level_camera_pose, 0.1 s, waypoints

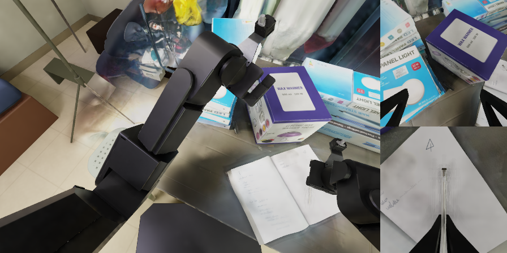R 357 523 110, 9 98 18, 93 -2 -38, 6. L 128 304 302, 54 72 43, 62 0 -78, 99. Base. Camera 555, -1 87 49, 100 2 0
R589631277509598518593498462006 L532576325554572543562500422099 B500500500

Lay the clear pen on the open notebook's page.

R589632277508598518592499462022 L532576325554572544562501422099 B500500499
